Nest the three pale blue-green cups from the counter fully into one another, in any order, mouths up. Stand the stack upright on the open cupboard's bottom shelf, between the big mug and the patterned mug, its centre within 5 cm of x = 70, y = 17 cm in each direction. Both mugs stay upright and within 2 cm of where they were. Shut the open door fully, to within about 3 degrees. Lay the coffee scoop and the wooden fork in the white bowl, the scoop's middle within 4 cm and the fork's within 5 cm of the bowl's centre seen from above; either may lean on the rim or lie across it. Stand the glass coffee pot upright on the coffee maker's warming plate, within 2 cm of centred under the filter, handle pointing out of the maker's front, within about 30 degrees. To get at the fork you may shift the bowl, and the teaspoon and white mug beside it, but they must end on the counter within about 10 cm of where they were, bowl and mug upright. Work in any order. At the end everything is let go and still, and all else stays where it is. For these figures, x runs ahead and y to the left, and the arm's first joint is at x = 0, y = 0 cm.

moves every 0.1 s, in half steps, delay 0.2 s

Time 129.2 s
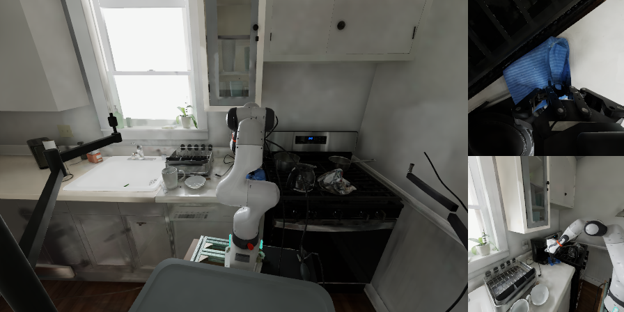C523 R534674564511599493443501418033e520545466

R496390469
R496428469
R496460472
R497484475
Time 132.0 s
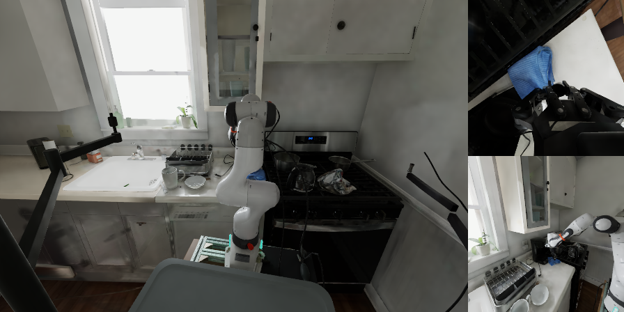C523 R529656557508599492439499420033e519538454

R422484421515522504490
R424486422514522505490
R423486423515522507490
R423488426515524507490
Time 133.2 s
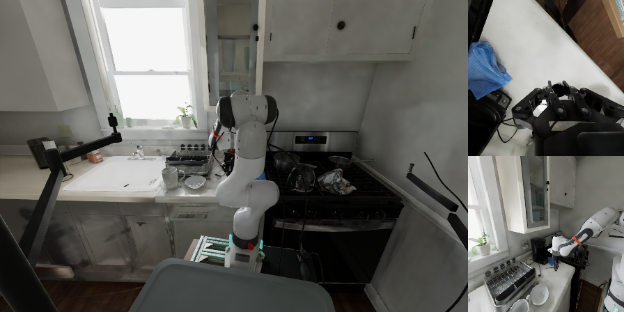C523 R490654532498600506419502441033e513529427

R406500479512520507490
R407500484512520507490
R406502491512520507490
R406504499511518506490
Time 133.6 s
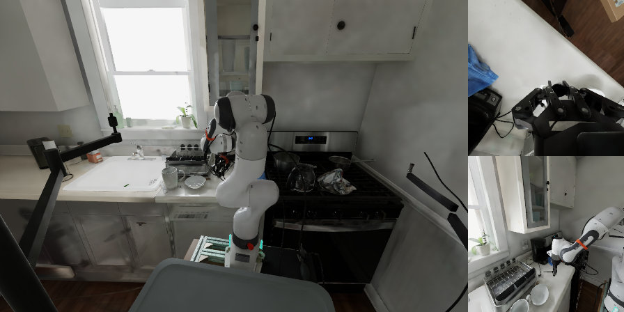C523 R476655529495599511415502448033e511529425

R404508505511516506490
R403514512509516504490
R401514518509516504490
R399514524508516503490
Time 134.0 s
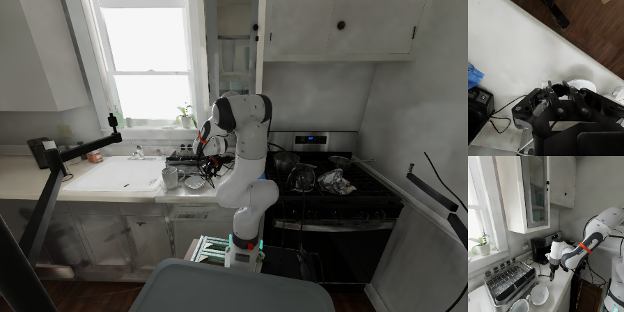C523 R464655528493599515411501454033e509529426

R397514527508514503490
R394516527508514506490
R399516527508514506490
R415534523506512505490
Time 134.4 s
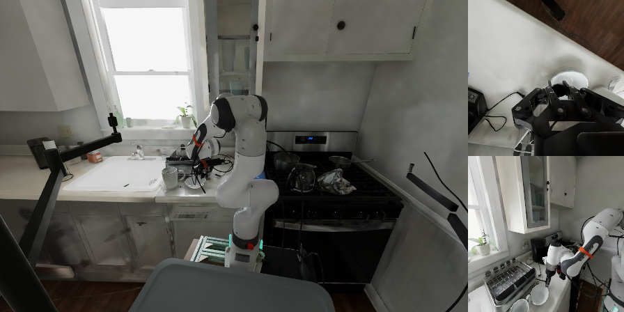C523 R449657529492598520408501461033e507531432

R434546520505510504490
R452544516503506502490
R468546513
R478542513
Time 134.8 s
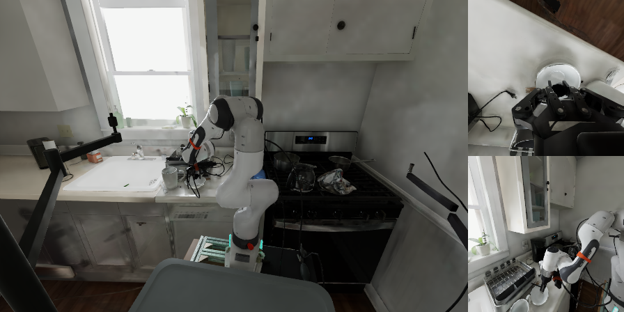C523 R440660531492597522406500465033e505532439

R484536511
R489532512
R490522510
R490520510
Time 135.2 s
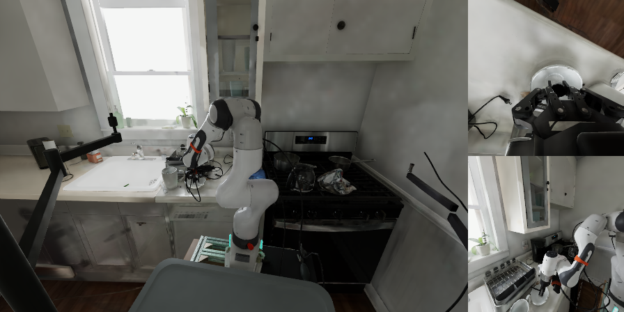C523 R438667531491597521406499466033e503535445

R488518509
R488518509
R488520509
R490518507
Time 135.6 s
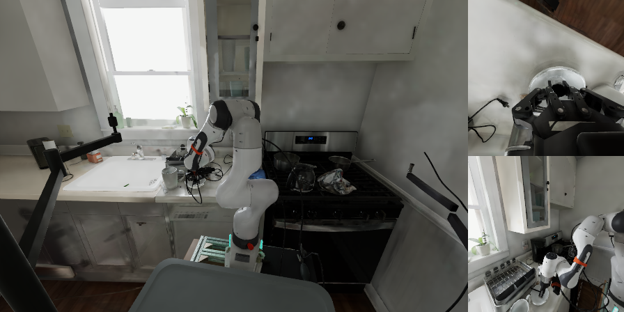C523 R438670531491597521406499466033e503536448

R490512507
R490506507
R490502507
R491500508
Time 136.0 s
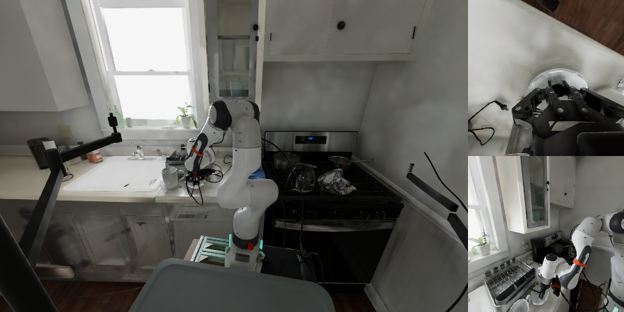C523 R438672531491597521406499466033e503536449

R491502508
R491502506
R495502504
R496502502
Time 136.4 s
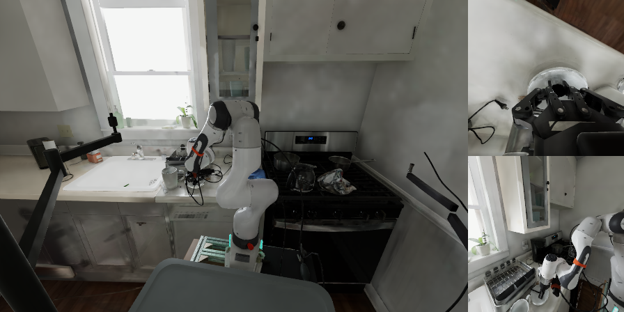C523 R437672532491597522406500466033e502537450

hold
hold
hold
hold
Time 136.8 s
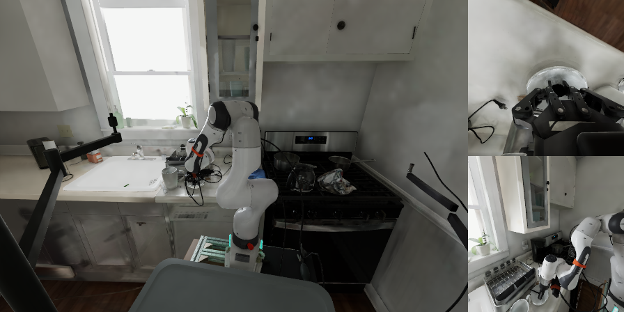C523 R436672532491597523406500466033e502537450

hold
R501500498500500500514
R501500498500500500512
R501474498500500500512
R501450498500500500506
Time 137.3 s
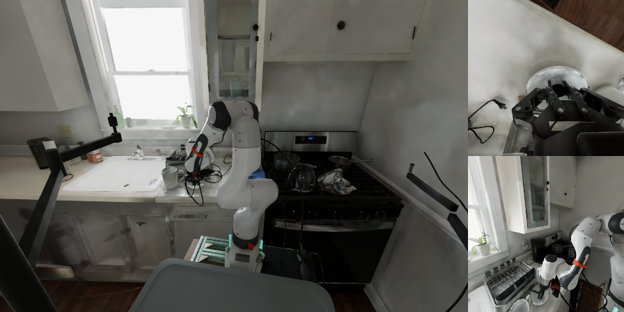C523 R436672532491597523406500466036e502537450

R509422504503494502500
R521400506504488501500
R545418517509476504493
R563444523515466507493
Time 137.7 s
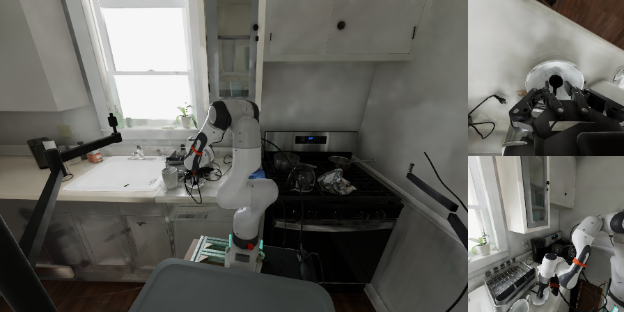C523 R435665535488596525406498465045e503536447

R577476528517460511492
R575494527519460512500
R561502516514468508500
R550500513515470507495
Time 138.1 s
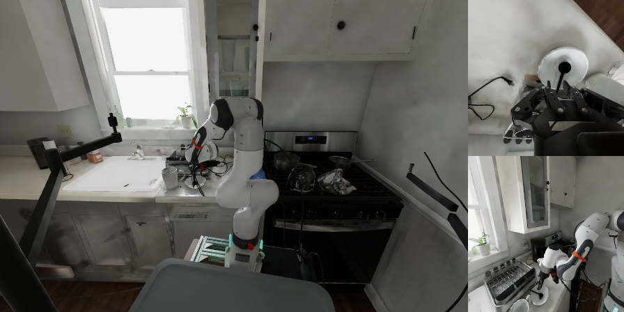C523 R441658541480593529413496451035e505533442

R535498507512476504495
R536496512512474507500
R534498511511476506500
R541498519514472508500
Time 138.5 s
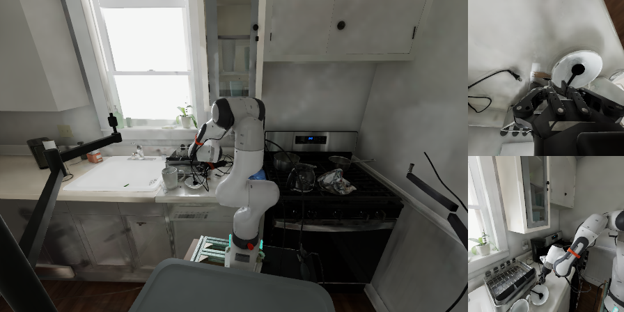C523 R448658545470590532421496439029e507533442

R535498519512476507500
R537496531516470509500
R525498524511476508500
R518508529510474510500
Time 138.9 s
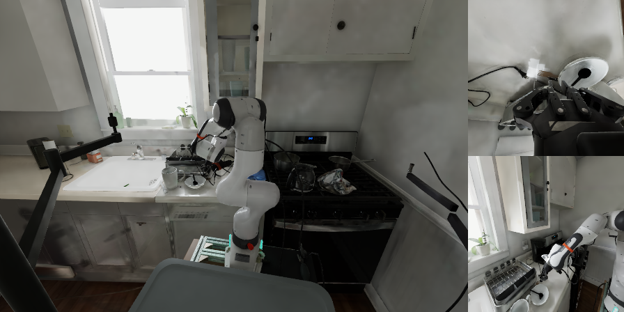C523 R454658548465587534428498431029e508533443

R513516530509474512500
R508520529509476512500
R503518525507480510500
R494518518506488509500
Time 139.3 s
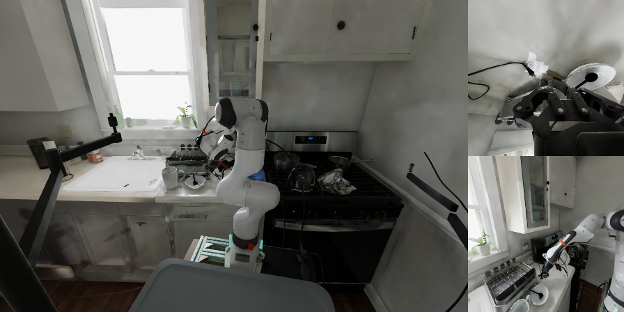C523 R458659552459584534436500423029e510534446

R484516511504492508500
R481514505502494507500
R484514505502496504500
R487514508
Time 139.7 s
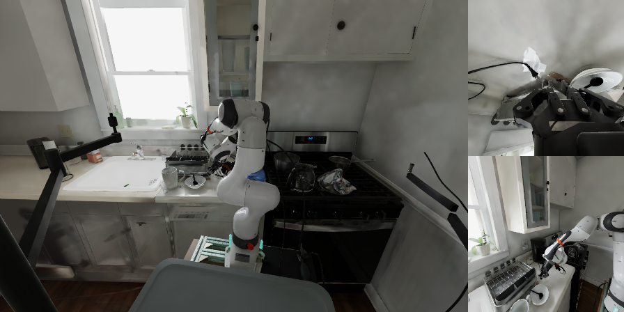C523 R459663554455583533441500419029e513536451

R491514508
R491512508
R494508508
R495502506
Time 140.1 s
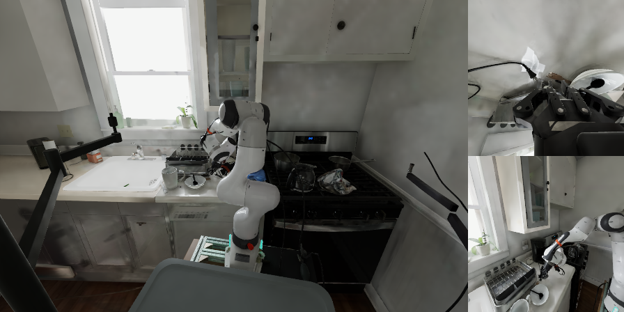C523 R457666555454583532442499418029e513538454

R496498505
R498496503
R499496502
hold
